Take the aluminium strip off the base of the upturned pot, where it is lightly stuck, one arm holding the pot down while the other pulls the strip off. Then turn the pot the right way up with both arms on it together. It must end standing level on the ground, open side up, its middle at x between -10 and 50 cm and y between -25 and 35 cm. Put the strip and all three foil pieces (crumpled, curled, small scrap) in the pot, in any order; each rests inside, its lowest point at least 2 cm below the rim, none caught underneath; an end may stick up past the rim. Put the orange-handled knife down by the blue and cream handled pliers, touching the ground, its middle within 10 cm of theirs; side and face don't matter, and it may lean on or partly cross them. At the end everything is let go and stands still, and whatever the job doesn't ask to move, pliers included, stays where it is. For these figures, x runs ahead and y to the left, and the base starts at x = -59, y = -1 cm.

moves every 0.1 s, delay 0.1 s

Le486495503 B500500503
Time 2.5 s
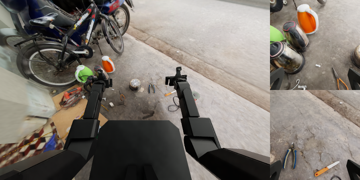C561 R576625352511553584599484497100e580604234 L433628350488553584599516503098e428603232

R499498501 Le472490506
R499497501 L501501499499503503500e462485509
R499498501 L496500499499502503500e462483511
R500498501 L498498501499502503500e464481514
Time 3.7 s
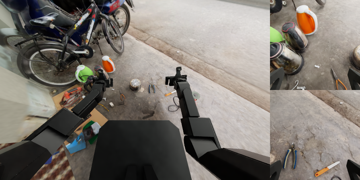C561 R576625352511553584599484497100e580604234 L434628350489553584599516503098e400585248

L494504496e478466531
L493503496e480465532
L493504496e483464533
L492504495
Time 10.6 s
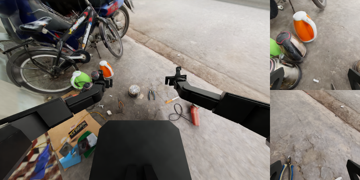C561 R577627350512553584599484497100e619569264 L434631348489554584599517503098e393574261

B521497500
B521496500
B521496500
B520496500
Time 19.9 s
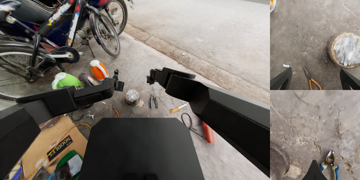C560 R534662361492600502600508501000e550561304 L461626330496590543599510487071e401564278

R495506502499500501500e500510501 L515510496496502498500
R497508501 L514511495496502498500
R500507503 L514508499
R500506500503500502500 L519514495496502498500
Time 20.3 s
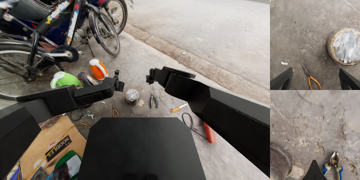C561 R533665356490599501599510498000e552565298 L462630327498592540598509484071e401568278

R499504497506500505500 L526520490492503498500
R495502493511498511500e569530476 L532523487489504498492
R497504486512500512500e562532469 L528524487489502499492
R486502483511502516500 L525525488489502500491
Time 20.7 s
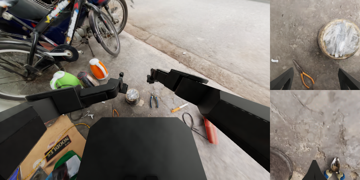C561 R535664360482597515598518497000e568570296 L472634325501596529598505480064e407570282

R481497485511501516500 L526526487489502499495
R477493483504503516500 L523526489489502499493
R478494478496505517500 L521525490489502499495
R477494478495506517500 L517527491492501500500
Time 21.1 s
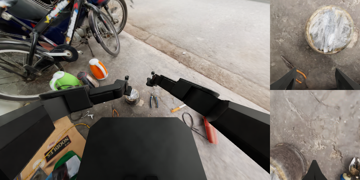C561 R526662353462590522591541493000e579579287 L479642322503599515597501476057e414573284

R478493478495506516500 L517528491495500500500
R480495476494506516500 L515529489496500500500
R480495476494507516500 L513528490
R481496478494507515500 L510526493
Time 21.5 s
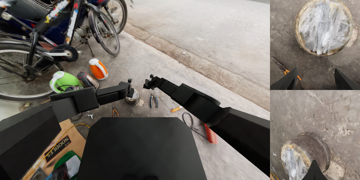C561 R515659345443580519578560480000e581584280 L483650320503599512597500475057e419577284

R482496479495506515500 L509524494
R483500483496505512500 L509522494
R482503485497503508500 L509518494
R486504489498501505500 L509513495
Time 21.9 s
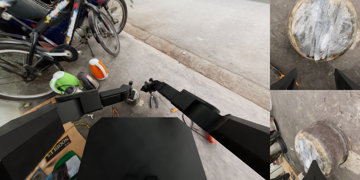C561 R510658340433572519566569471000e581589274 L484656320502599512597501475057e422579283

R484504491500500503500 L509510495
R488507493 L508509495
R489509492 L508509494
R490509493 L508509494
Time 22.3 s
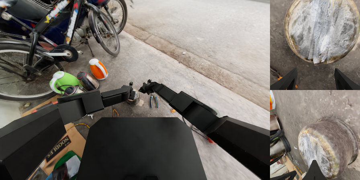C561 R505659338431569520563572470000e579590272 L484658320502599512597501475057e424580283

R493510493 L509508495
R495511493 L509507495
R495511492 L509507495
R493511492 L509508494
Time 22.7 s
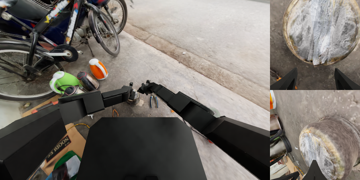C561 R502660338430568521562572470000e577591272 L485660320502599512597501475057e424581283

R495510492 L509507495
R497508493 L509506494
R500507494 L508505495
R500506494 L508504495
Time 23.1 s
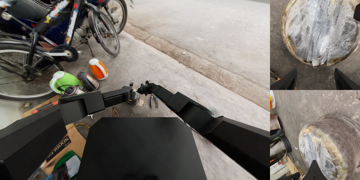C561 R501661337430568521562573470000e575592272 L485660320502599512597501475057e425581283

R500507494 L508504495
R500506494 L508504495
R500505495 L507503496
R500503497 L503502499
hold
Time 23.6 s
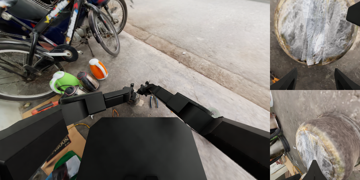C561 R501662336430569520563572470000e575592272 L487661319503599511597500475057e426582282

hold
hold
hold
hold
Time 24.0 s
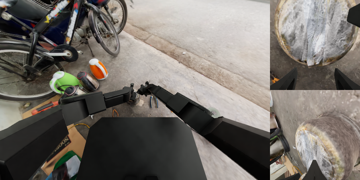C561 R501662336431569520563572470000e575592272 L487661319503599510597500475057e426582282

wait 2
R500505502 L499504501
R499509503 L499507501
R499512504 L498510502
R498510504 L498510501
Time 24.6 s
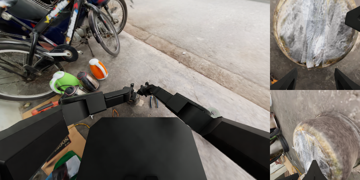C561 R500665335430569519563572470000e574592272 L487663319503599510597499475057e427582282

R499505506 L498507501
R501501507 L498506501
R501502505 L499507502
R501502504 L499507501
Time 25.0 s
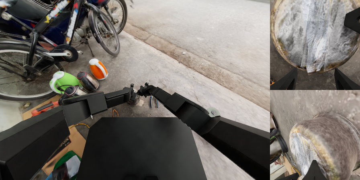C561 R500667335430569519562572470000e572592273 L487665320503599510597499475057e427583282

R502503504 L498506500
R503504503 L498505500
R503505503 L499503501500500500486
R504505502 L500502500500500500486
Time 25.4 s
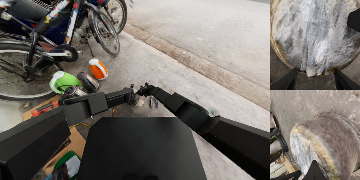C561 R500667336429568519562573471000e572592273 L486667320503599510597499475051e428583282

R504505502 L500502500501500500483
R504505502 L502501498501501500490
R504505502 L501502497500501500494
R504505502 L501502498
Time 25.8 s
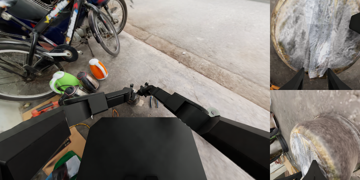C561 R500667336429568519562573471000e572592273 L486667321503599511597500476035e428583282

R504505502 L501502498
R504505502 L501501498
R504505502 L501501498500501500478
R504505502 L501502498500500500478
R504505502 L499502498500500501486
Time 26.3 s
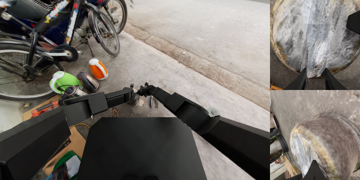C561 R500667336429568519562573471000e572592273 L486666321504599511597499475027e428583282

R504505501 L500502498500500500486
R504505501 L500502498500500500487
R504505501 L499502498
R504505501 L499502498
R504505501 L499503498
R504505502 L499502499
R504505502 L499502498
R504505501 L500502498
R504505501 L499502498
R505505501 L499502498
R504505501 L499502499
R505505501 L499503499
R505504502 L499502499
R504504502 L500502499
R505505501 L500502498
R505505501 L500493497
R504504502 L499485496
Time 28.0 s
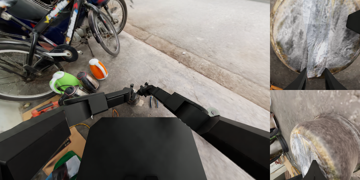C561 R500667336429568519562573471000e572592274 L486666320503599511597500476027e428583282

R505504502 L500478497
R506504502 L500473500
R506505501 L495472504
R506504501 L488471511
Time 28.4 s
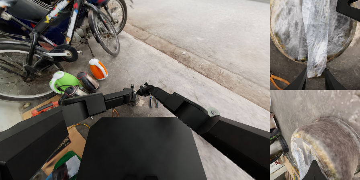C561 R499667336429568519562573471000e571592274 L488661314503600507597499475026e424582281

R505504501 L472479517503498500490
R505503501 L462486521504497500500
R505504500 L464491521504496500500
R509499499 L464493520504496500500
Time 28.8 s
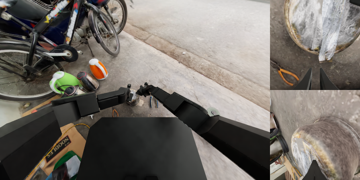C561 R499667336429568519562573471000e571592274 L479658315502600508597500475012e418580280

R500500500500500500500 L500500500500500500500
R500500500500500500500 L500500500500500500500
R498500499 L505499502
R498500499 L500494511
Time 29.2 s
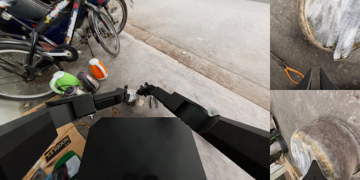C561 R500667336430569519563572470000e572592274 L474660313502600506597500476012e415579278

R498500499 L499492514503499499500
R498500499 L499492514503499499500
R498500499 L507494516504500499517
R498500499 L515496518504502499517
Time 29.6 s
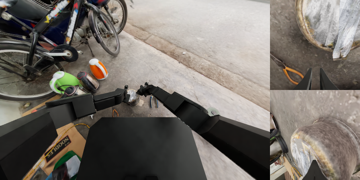C561 R500667336430569519563572470000e571592274 L475660313502600507597499475017e416580278

R498500499 L526499516504503499531
R498500499 L527499519505503500523
R498500499 L517497517504502500514
R498500499 L511498517504501500509
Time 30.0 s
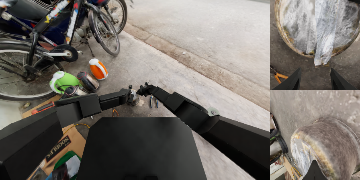C561 R500667336430569519563572470000e571592274 L484661314504600509596498471045e421582280

R497500499 L508499517504501500508
R498500499 L510499515503501500506
R498500499 L508500514
R498500499 L504501515503500500500
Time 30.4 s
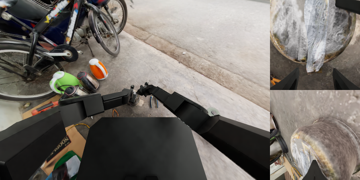C561 R500667336430569519563572470000e571592274 L487663316505599510595498469051e424582281

R498500499 L501500514
R498501499 L502500512
R499501499 L503502511
L504501510
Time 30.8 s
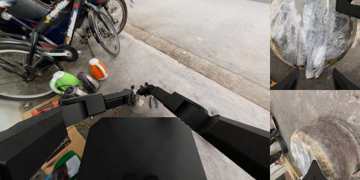C561 R500667336430569519563572470000e571592274 L487665317505599511595499469051e426583281

R500503499 L502501510
R500503499 L501501510
R501504498 L501500509502499500493
R502503498 L501498508501499500493
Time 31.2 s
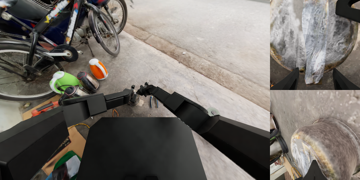C561 R500667337430569519563572470000e571592274 L488666318504599512595500469051e427583281

R502504498 L503497506501500500494
R501503498 L502497507
R500503498 L503497507
R501503498 L503497507
R501503498 L502497507501500500490
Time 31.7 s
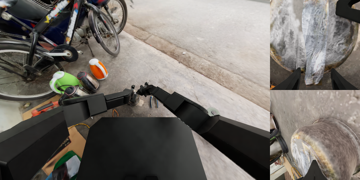C561 R500667337430569519563572470000e571592274 L488666318504599512595500469046e427583281

R501503498 L500498505501499500490
R501503498 L499498505501499500494
R501503498 L500498505
R501503498 L500499504
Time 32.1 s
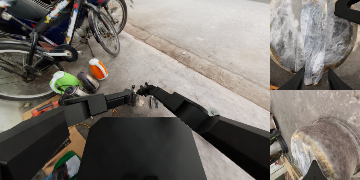C561 R500667337430569519563572470000e571592274 L488666318504599512595500469036e428583281

R500503498 L500499503
R500503498 L500500501500500500476
R501503498 L501501500500500500476
R501503499 L500501501500500500486
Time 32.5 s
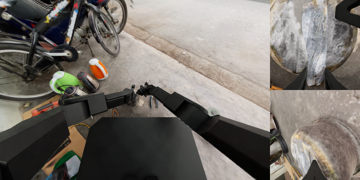C561 R500667337430569519563572470000e571592274 L488665319504599513595500470020e428583282

R501503499 L500503497
R501503499 L500503498
R501503499 L500502498
R501503499 L500502498
R501503499 L500502498
R501503499 L500502498
R501503499 L500502499
R502503499
R501503499 L500502499
R501503499
R501503499 L500502499
R501503499
R501503499
R501503499
R501503499
R501503499
R501503499
R501503499 L500501498500500500519
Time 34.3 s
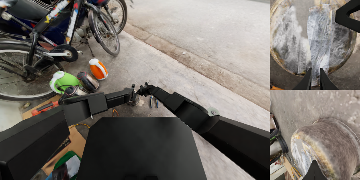C561 R500667337430569519562572470000e572592274 L488665320504599513595500469012e428583282

R501503499 L500500498500500500519
R502503499 L499499497500500500533
R501503499 L497499498500500500524
R502503499 L498500497500500500517
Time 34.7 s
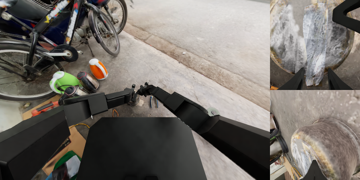C561 R500667337430569520562572470000e571592274 L489666319504599512595500470047e428583282

R502503499 L498501497499500500506
R501503499 L499503496
R501503499 L499504496499501501500
R502503499 L499504496
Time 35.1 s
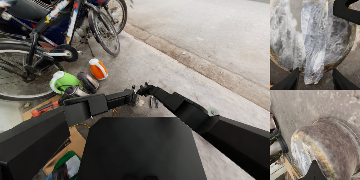C561 R500667337430569520562572470000e571592274 L489666317504599511595500470051e428584281

R502503499 L501504497
R501503499 L500505497
R501503499 L500505497
R502503499 L500505497
R502503499 L500505497
R501503499 L500505497
R501503499 L500505497
R502503499 L500505497
R502503499 L500505497
R501503499 L500505497
R501503499 L500505497
R502503499 L500505497
R502503499 L500505497
R501503499 L500505497
R501503499 L500505497
R501503499 L499504497499501500490
R502503499 L499504498499501500490
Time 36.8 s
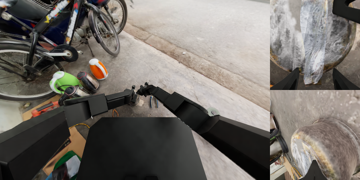C561 R500667337430569519562572470000e571592274 L489667317504599511595500470050e428584281

R502503499 L499504498500501500484
R501503499 L501504496500502500490
R501503499 L501503495499502500493
R501503499 L499502494
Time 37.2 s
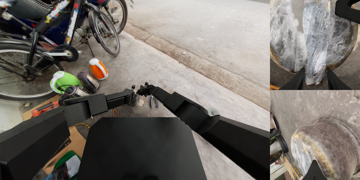C561 R500667337430569519562572470000e572592274 L488667318504599511595500470034e428584281

R501503499 L499501495
R501503499 L499501496
R501503499 L499501496500501501478
R500503499 L499502496499501501478
R501503499 L500502496499501500486
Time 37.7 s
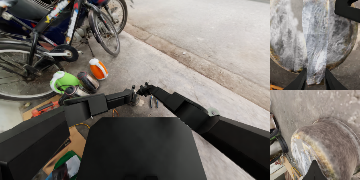C561 R500667337430569519562572470000e572592274 L488667317504599511595500469027e428584281

R501503499 L500501496500501500486
R501503499 L499501497500501500486
R501503499 L498502497
R501503499 L499502497
R501503499 L500502497
R501503499 L500502497
R501503499 L500502498
R501503499 L500502498
R501503499 L500502498
R500503499 L500502498
R501503499 L500502498
R500503499 L500502498
R500503499 L500502498
R501503499 L500502498
R501503499 L500502498
R501503499 L499493497
R501503499 L499485496
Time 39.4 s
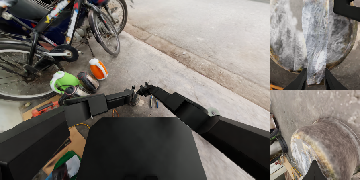C561 R500667337430568519562572470000e572592274 L489666317504599511595500469027e427583281

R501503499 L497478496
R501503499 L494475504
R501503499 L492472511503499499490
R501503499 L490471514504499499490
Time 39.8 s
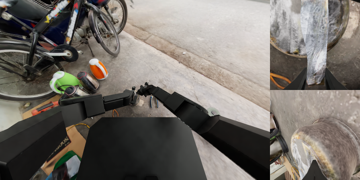C561 R500667336430568519562572470000e572592274 L488661310504600506595498468027e424582281

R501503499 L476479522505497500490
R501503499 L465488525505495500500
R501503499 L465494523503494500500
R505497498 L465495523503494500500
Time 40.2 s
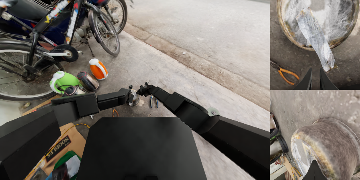C561 R500667336430568519562572470000e572592274 L479657313503600508595500470011e418579280

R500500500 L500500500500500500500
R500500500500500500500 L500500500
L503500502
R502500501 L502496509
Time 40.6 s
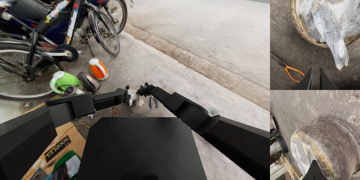C561 R500667336430569519563572470000e572592274 L476659311502600505595500469011e414578279

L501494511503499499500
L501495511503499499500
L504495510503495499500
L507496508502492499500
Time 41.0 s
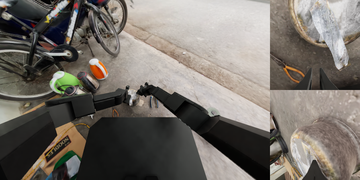C561 R500667336430569519563572470000e572592274 L475659312501600507596501471011e415579279

L516497505502488498516
L522500500502486498516
L524501497501485498530
L521501499501486498523
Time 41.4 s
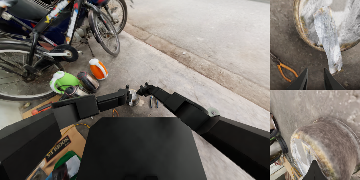C561 R500667336430569519563572469000e572592274 L481658311500600508599501490032e420583278

L515499503501490498514
L510500503501491499517
L507502504501490500516
L509502502501492500510
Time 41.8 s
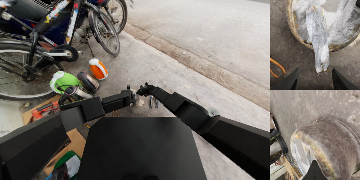C561 R500667336430569519563572469000e572592274 L485658311500600510600500503057e425586276

L510503502501495500505
L507504503
L506505504
L504504503
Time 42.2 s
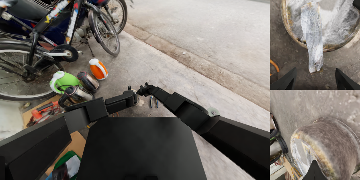C561 R500667336430569519563572469000e572592274 L488659310500600510600500506059e428588275

L503502504
L501500505
L501500505
L501500505
L501500505
